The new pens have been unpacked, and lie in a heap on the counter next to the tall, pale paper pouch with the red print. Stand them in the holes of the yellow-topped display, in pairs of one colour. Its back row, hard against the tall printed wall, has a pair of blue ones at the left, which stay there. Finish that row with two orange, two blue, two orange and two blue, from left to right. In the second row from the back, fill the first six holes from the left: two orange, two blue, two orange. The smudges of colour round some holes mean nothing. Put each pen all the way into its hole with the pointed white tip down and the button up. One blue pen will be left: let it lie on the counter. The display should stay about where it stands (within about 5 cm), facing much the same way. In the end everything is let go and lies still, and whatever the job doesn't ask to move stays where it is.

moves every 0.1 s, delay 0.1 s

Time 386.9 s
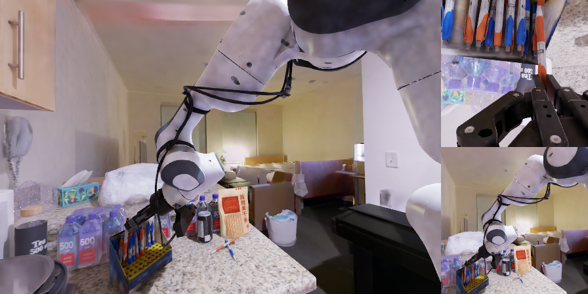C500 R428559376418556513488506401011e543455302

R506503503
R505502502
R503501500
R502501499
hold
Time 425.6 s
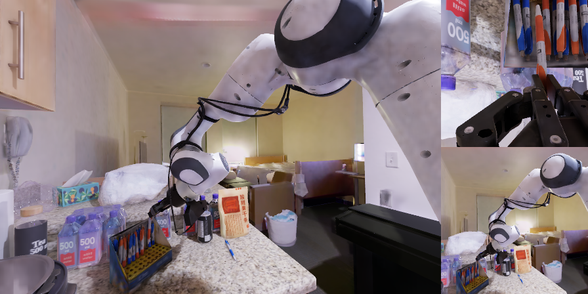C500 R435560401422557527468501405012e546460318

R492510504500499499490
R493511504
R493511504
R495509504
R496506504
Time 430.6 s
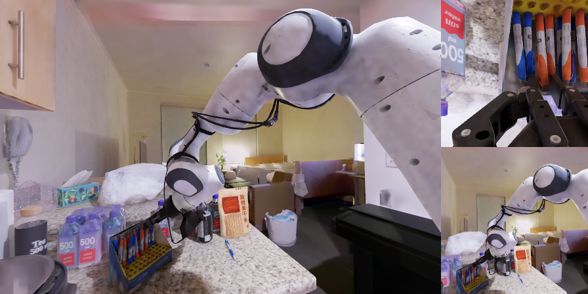C500 R431570402422557527469502405018e541465323

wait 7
R502496499
R504492499
R509484497
R515476495
R526467488498500498507
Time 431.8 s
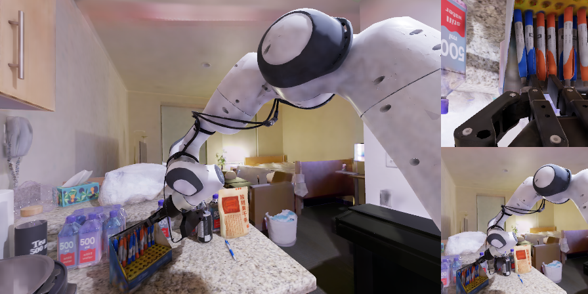C500 R431569402422556527469503405016e541464322

R537462480497501495507
R537463472494502490505
R531470472494503490500
R525474470493503488500
R520480472493504489500
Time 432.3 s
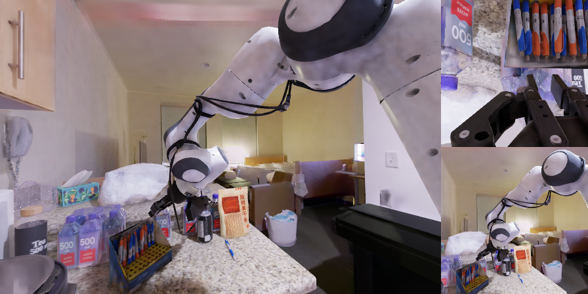C500 R437558399426562526468502405024e547458315

R519483474493504487500
R516485475494505488500
R515483475494506487500
R516484477494506488500
R515481475493507487500
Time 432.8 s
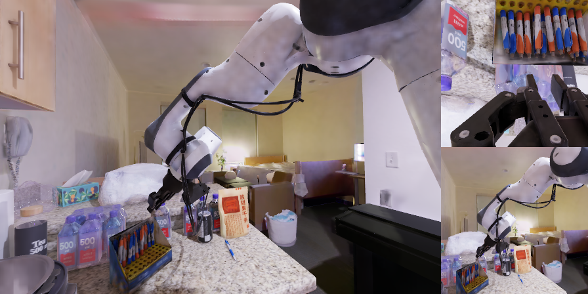C500 R439552393437574523465500406024e551454308

R516484476493506488500
R516481472492507485500
R517477469491509482500
R516473466490510479500
R513476475493509485500
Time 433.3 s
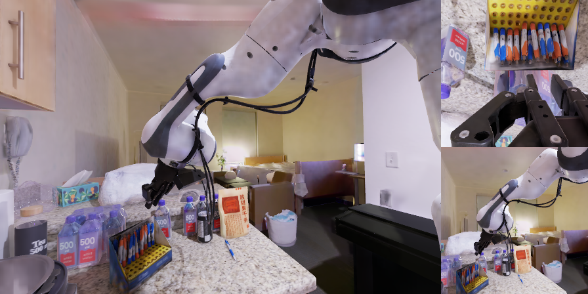C500 R441547386451585521460499408024e555451303

R510483486497506491500
R509493495499504495500
R509500499499503496500
R508500499500503497500
R506499499500502498500
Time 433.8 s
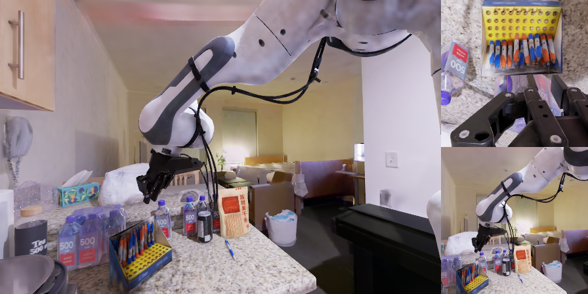C500 R443541381462591518455499411024e558449300

R504498498
R503498497
R502497497
R502497498
R501498498
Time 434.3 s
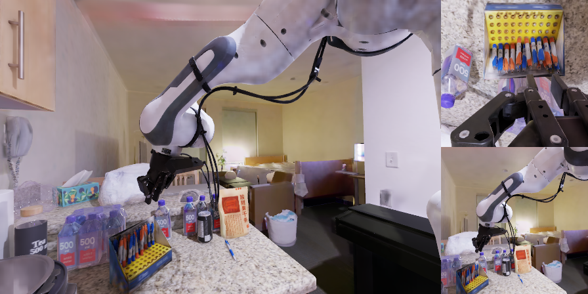C500 R444541381464591519453500412024e558449300

hold
hold
R501502499
R501502499
R501502499
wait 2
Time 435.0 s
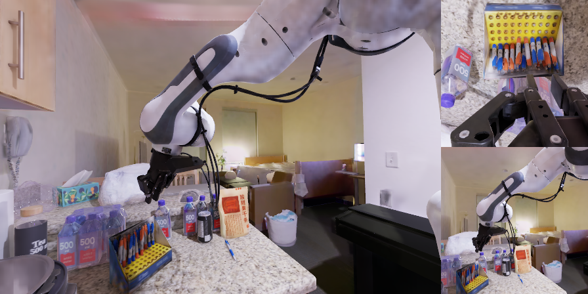C500 R444541380464591519453500412024e558449300

hold
hold
hold
hold
hold
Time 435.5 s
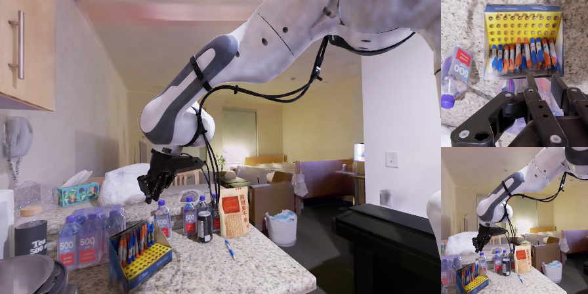C500 R444541380464592519453500412024e558449300

hold
hold
hold
hold
hold
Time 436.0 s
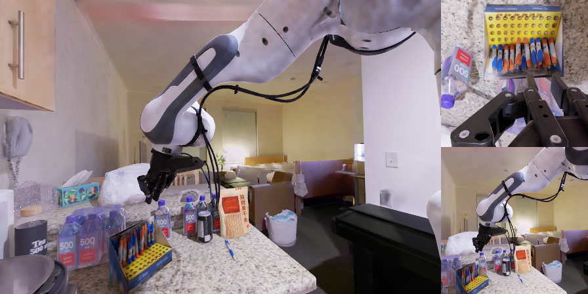C500 R444541380464591519453500412024e558449300

hold
hold
hold
hold
hold
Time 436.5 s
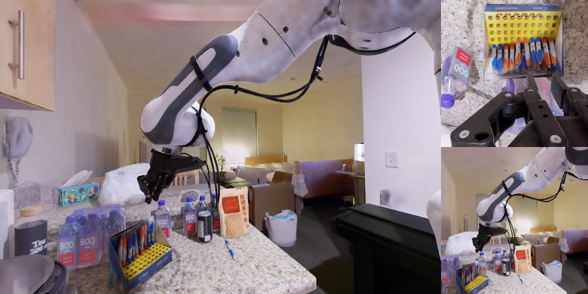C500 R444541380464591519453500412024e558449300

done
